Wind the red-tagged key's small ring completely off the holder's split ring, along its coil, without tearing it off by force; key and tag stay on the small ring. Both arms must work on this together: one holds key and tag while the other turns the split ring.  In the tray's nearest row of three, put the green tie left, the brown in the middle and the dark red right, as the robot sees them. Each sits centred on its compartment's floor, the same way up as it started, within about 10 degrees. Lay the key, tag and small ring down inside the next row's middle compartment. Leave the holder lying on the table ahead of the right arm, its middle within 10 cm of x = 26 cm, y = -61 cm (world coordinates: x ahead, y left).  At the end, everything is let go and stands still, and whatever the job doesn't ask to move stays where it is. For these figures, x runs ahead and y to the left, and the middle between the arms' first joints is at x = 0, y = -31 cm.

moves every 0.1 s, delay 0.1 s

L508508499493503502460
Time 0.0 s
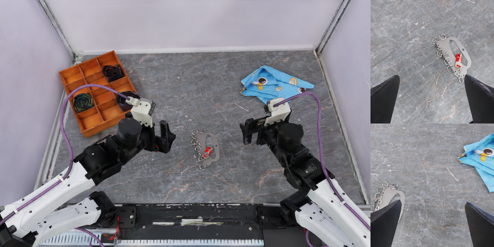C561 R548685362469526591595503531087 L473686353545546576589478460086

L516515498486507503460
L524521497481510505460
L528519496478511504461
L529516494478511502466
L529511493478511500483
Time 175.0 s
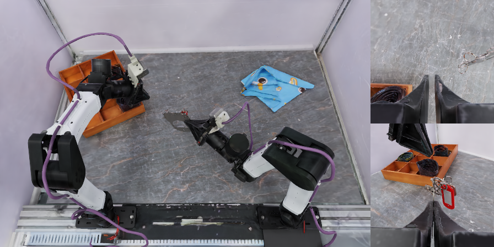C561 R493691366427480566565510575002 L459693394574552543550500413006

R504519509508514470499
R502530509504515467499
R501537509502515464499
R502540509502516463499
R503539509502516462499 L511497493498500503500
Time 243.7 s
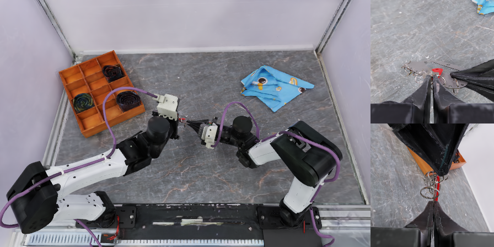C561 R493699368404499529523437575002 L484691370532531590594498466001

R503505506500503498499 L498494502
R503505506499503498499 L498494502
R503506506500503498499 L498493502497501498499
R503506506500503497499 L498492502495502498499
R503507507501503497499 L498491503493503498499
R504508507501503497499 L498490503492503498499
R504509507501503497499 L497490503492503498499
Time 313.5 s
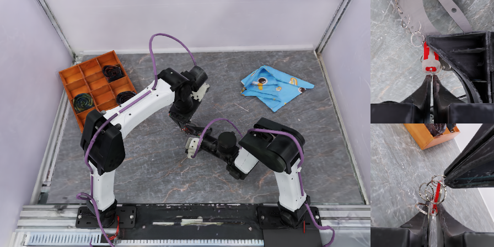C561 R491715372415505552535431564008 L489704367510598518584501446001

R500497501
R499497501
R499497501
R499497501
R500498501
R499498501
R499498500
R499498500
R500498501
R500498500
R499498500
R500498500
R500498500
R500498500
R500498500
R499498500
R500498500
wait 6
R500498501502500499493 L500500499499500501499
R500497502505500498493
R501496502506500497493 L500501499498500502499
R501496503507500496493 L499501500497500502499
R501495503508500496493 L499501500497500502499
R501495503508500496493 L499502499497500502499
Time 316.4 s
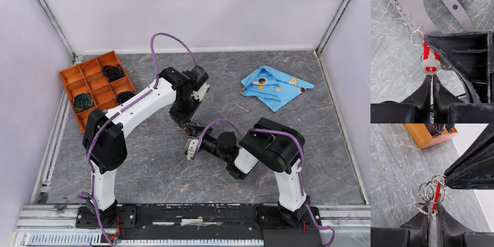C561 R492715372415506553532427560008 L489704367509598516584501446001

R501494503509500496493 L500501499497500502499
R501494503509500496493 L499501499497500502499
R501494503507500497493 L499501499497500501499
R500495502505500499493
R500495502
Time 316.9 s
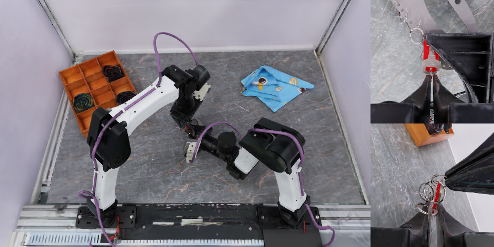C561 R492714373415506553528421554008 L489704367506599514584502446001

R500496502
R500496502
R500496501
R500496501
R500496501
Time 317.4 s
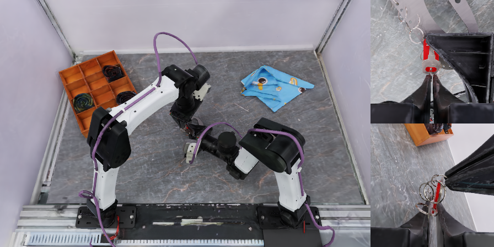C561 R492714373416506553527420553008 L489704367507599513584501446001

R500496501
R500496501
R499496501
R499497501
R499497500
R499497500
R499496500
R499496500
R499496501
R499496501
R499497501
R499496501
R500496501
R500497501
R499496501
R499497500
R499497500
R500497501
R500497501
R500497500 L501500500500500501519
R499497500 L501500500500500501519
R499497500 L501498500507500496516
L500495500514500491500
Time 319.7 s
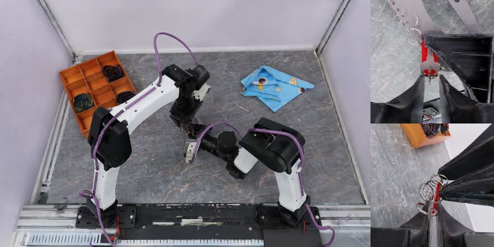C561 R492713373415505553528419552008 L489705367506599511584501446019

L499494500521500488500
R501496500 L500489502525499485500
L507485508530499482500
R502505499 L511481512532499480500
R502507499498500497493 L512480514533499479500
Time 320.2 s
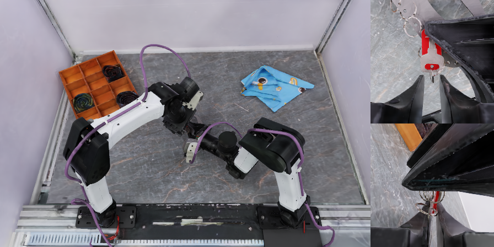C561 R491711373415501553530419550008 L485708362516595526584501445019

R502508499497500497493 L513480515533498479500
R502509499497500497493 L513480515533498479500
R501509498497500497493 L513479515533498479500
R501509498497500497493 L512477515533498478500
R501509498497500497493 L511475515534498478500
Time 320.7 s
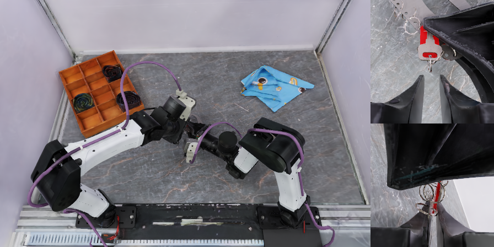C561 R491711373415501553530419550008 L484709361532580551584501445019

R502509499497500497493 L511474515534498478500
R502509499497500497493 L511472515534498478500
R502509499497500497493 L511471514534498477500
R501509498497500497493 L510469514535498477500
R501509498497500497493 L510466513528498480500
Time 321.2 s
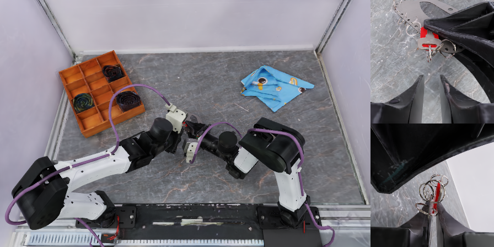C561 R491711373415501553530419550008 L484712361544557569583502445019

R501509498497500497493 L510463514522497484500
R502509499497500497493 L510460514517497486500
R501507500498500498493 L507466510513497489500
R501504500 L504474506510498492500
L502478504508498494500
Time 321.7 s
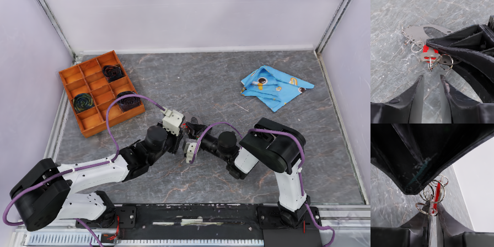C561 R492713373415504553528419552008 L486708363549541577584502446019

L502482503507499494500
L501488503505499496500
L500495502503499498500
hold
hold
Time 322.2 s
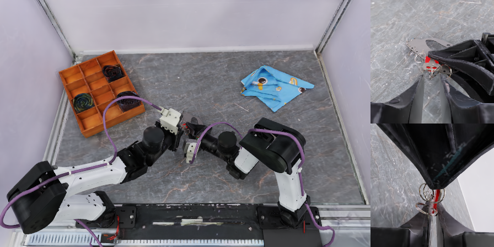C561 R492713373415505553528419552008 L487703364549532581585501447019

L500502499
L500503499
L500503499
L500503499
L500502499
L500502499
L500502500
L500502500
L500502500
L500502500
hold
L500502500
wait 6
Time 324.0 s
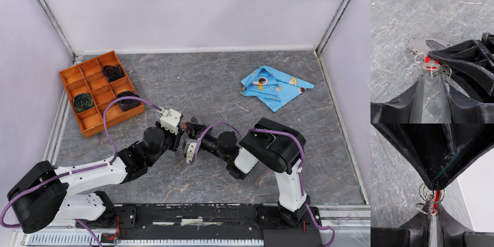C561 R492712373415504553528419552008 L487703364549532581585501448019

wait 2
L501498501500500500495
L501497501500500500495
L502497502500500499491
L502495503500500499494
L503494503500500499494
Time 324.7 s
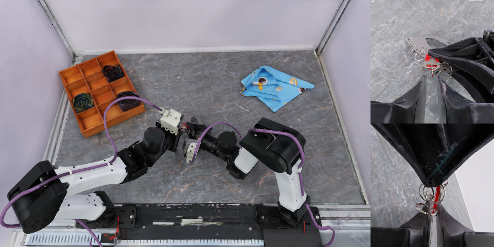C561 R492712373415504553528419552008 L486704364549534580585502447011

L502493503
L503492503
L503491504
L503490504
L503491503
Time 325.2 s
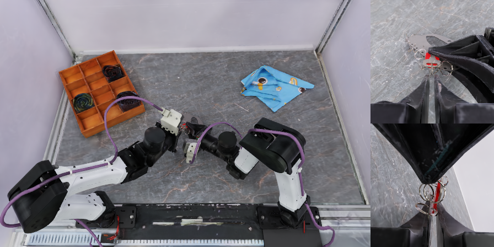C561 R492712373415504553528419552008 L486704364549535580585502447005

L502494502
L501497501
L501497501
L501497501
L501497501
L501497501501501499495
L501497501501500499495
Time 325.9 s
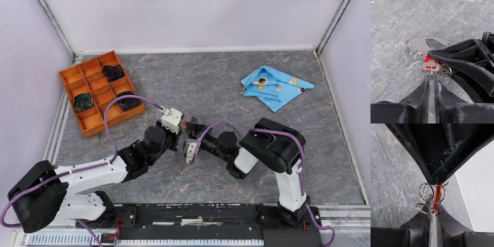C561 R492712373415504553528419552008 L487703364549534580585502447004

L501497501
L501497501
L501497501
L501498501501500499505
L501498501
L501498501
L501498501
L501498501
L501498500
L501498500
hold
hold
hold
R500502500
R499502500
R499502500
R499502500
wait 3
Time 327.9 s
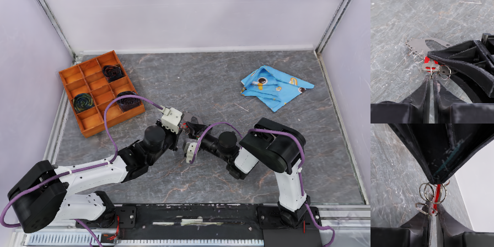C561 R492712373415504553529419551008 L487703365549533581585502447003

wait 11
L500500500495500503500
L499501500490500506500
L500501500485500509500
L500501500481501511500
L500503499479500511500
L499505497479500511500
L497506495478500512500
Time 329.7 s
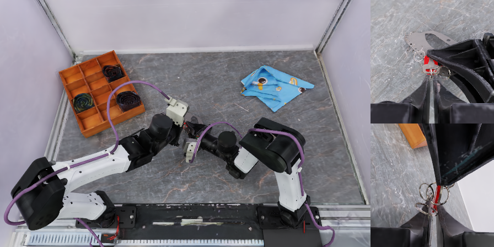C561 R492712373416504553529419551008 L488702366545549575585503447003

L496506494478500512500
L496506494477499512500
L495506492477499512500
L493506491482499509500
R500499498 L492506489487499506500
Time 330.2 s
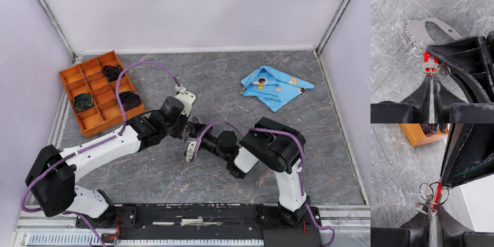C561 R492713374416504554529420552008 L489702368537569563584504446003

R499499498 L492505489491499503500
R500499498 L493505490492499503500
R500498499 L493504490493499503500
R501498499 L493504490493499503500
R501498500 L494504491493500503500
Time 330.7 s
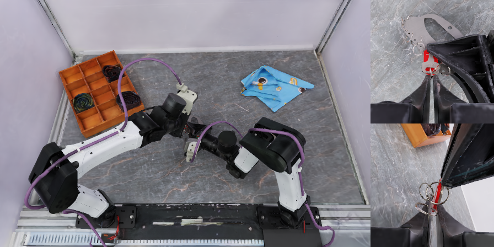C561 R492713373415505553528420553008 L488702367536572560584503446003

R501498500 L494504492494500502500
R502499501 L495505493495500502500
R503500501 L496505494497500502500
R503500502 L496505494498500502500
R503500503 L497505495
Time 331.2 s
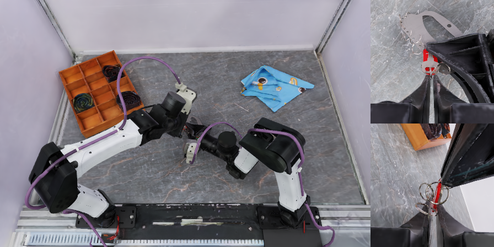C561 R491713372414504551527419552008 L488702366535574557585501447003

R503499503 L497504497
R502499503 L497503498
R502499502 L496503498
R502499502 L497503498
R502499502 L497503498
R502499502 L497503499
R502499502 L497503499
R502499502 L497503499
R502499502 L497503499
R502499502 L497503498
R501499502 L497503498
R501499502 L498503498
R501499502 L498503498
R501499502 L498502499
R501498502 L498502499
R502498502 L498501499
R501498502 L498501499
R501498502 L498501499
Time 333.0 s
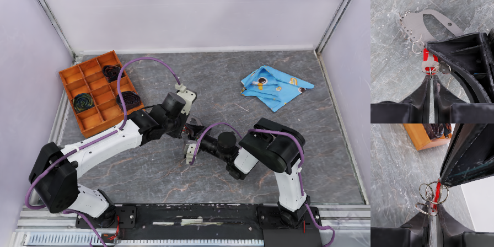C561 R491713372414505551527419553008 L487703365535575557585501447003

R501498502 L498501499
R501498502 L499501499494501505500
R501498502 L499502499488501508500
R501498502 L500502500483501511500
R501499502 L500504499480501513500
L498506497478501513500
L497507495477501513500
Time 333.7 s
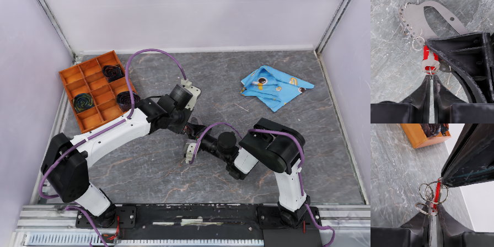C561 R492713373416504553528419551008 L488702367527584547585503447003

R498500498 L497507494477500513500
R497500497 L496507494477500513500
R497499497 L496508493476500513500
R496498497 L495508492476500513500
R496498497501497500493 L495507492481500510500
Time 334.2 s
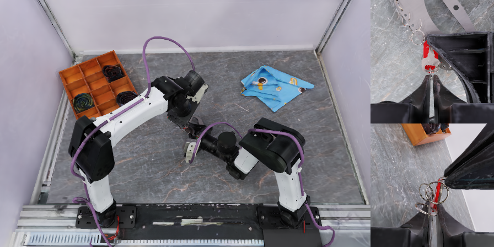C561 R492713373416505554529419552008 L489703368514595527584503446003

R496497496501497501493 L494505491486500506500
R496496496501497501493 L494504491491500504500
R497495498 L495503493493500502500
R499495500 L497503495494501502500
R500495501 L497502496495500502500
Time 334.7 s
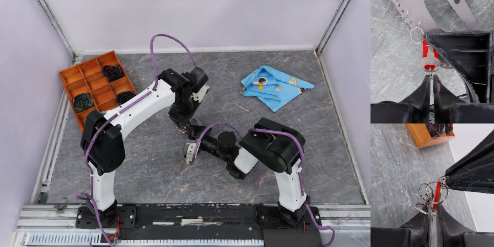C561 R491714372414506551526420554008 L488704367508598518584503446003

R500495501 L498503496495500502500
R501496501 L498503496496500501500
R501496502 L498503496497501501500
R501496501 L498503496
R501496501 L498503497
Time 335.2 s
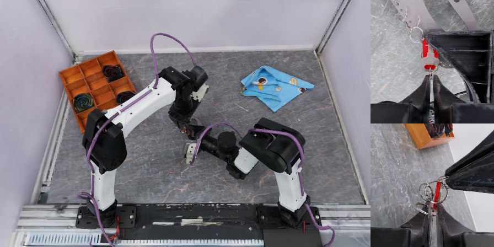C561 R491714372414506551526420553008 L488704366508599515585501447003

R501496502 L498503497
R501496502 L499503497
R501496502 L499503498
R501496502 L499502498
R501496502 L499502498
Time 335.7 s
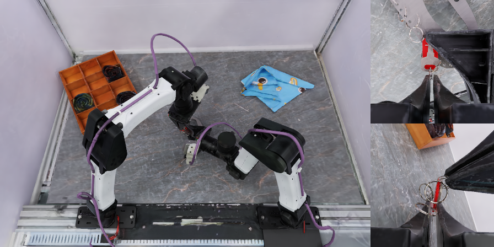C561 R491714372414506551526420554008 L488704366507599514584501446003

R501496502 L499502498
R501496502 L499502498
R501496502 L499501498
R501496502 L499501498
R501496502 L499501498
R501496502 L499501498
R501496502 L499501498
R501496502 L499501498
R501495502505501499493 L499501498
R502494503508501497493 L499501498
R502492504511501495493 L499501498
R502491504513501494494 L499501498
R502491503514501493493 L499501498
R502490503514500493494 L499501499
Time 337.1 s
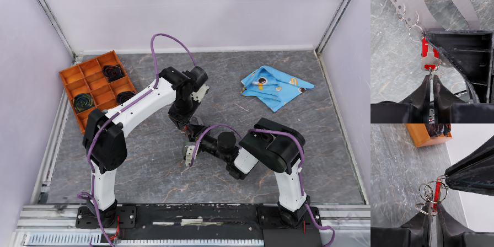C561 R491713372415507552522415547008 L488704366507599514584501446003

R501489503515500493494 L499501498
R501489502514500493494
R501489502515500493494
R500489502514499493494
R500490501511499495494
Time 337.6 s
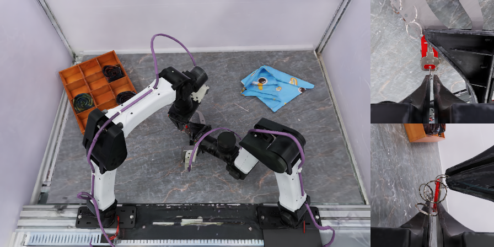C561 R492712373415507553514407534008 L488704366507599513584501446003

R499491501508499497494
R499492500506499499494
R499493500504499500494
R499493500503499501494
R499493500
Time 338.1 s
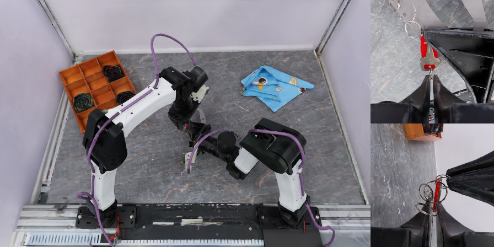C561 R492711373416507553510405528008 L488704366507599513584501446003

R499494500
R499494500
R499494500
R499494500
R499494500
R499494500
R499494500
R499494500
R499494500
R499494500
R499494500
R499494500
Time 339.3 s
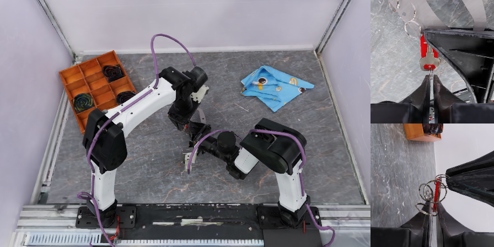C561 R492711373415507553509404528008 L487704365507599513584501446003

R500494500 L501501502
R500495501 L501501502
R500495501 L501501502
R500494501 L502500504501499500517
R500494501 L503498506501499500517
R500495501 L505496508508499495514
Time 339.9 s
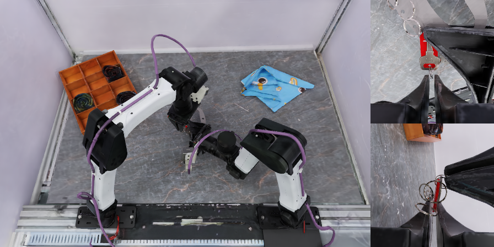C561 R493709374416505554511404526008 L486704363504599509584501446012

R494508494499497498494 L514490519520499487500
R490520490496496495494 L519484525530499480500
R491523491495496494494 L524473533538499475500
R492523492494496494494 L531466540543499471500
R494523494494497494494 L534466543545499470500
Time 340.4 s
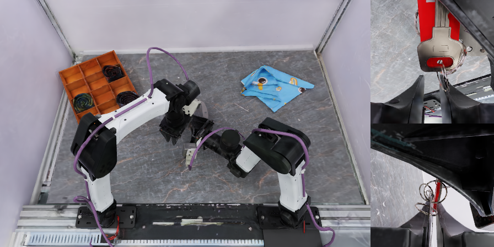C561 R494704376417498556516404521008 L479709355504600509584501445019

R496520496495498495494 L535468544544498471500
R498518497495498495494 L534466544544498471500
R498515498496499495494 L535462545545497471500
R499511499496499496494 L535458544545497470500
R499510499497499497494 L534454543545497469500
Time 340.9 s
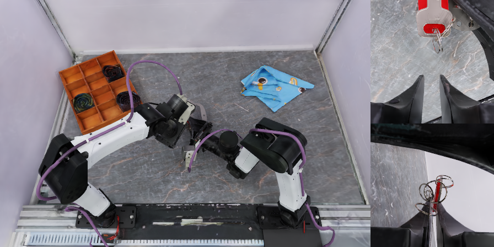C561 R493707375416501555514404523008 L479712355521592534583502444019

R500508500497500497494 L534451543545497468500
R500504500 L533449543539496472500
L534446543533496476500
L534444542528496479500
R500496501 L529447537531496477500
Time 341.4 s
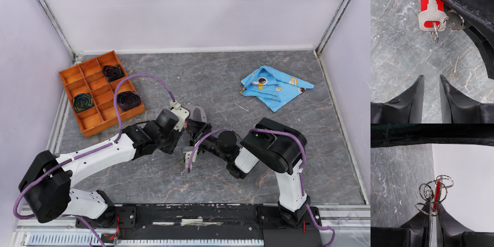C561 R493710374416506554510404527008 L480713356533578553583503444019

R500494501 L525450532534497475500
R500495500 L523450529538497472500
R500495500 L525442531542497469500
R500495500 L529435535538496471500
R501495500 L529431536532496474500
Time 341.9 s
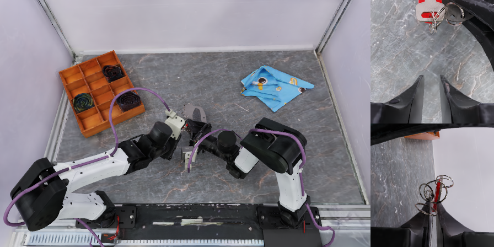C561 R493710374416507554510404527008 L479718356540566563582505443019

R501495500 L528428536527495476500
R501496500 L525433532524495478500
R501498500 L521437528528495476500
L519439525533496473500
L517444521537497470500
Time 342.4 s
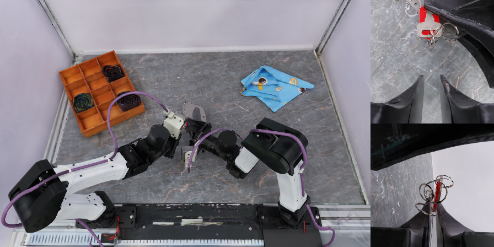C561 R493709374416505554511404526008 L482714359545554571583505444019

L516445519538497469500
L518439521533497471500
L519435522528496474500
L517434521523496476500
L515439518519497479500
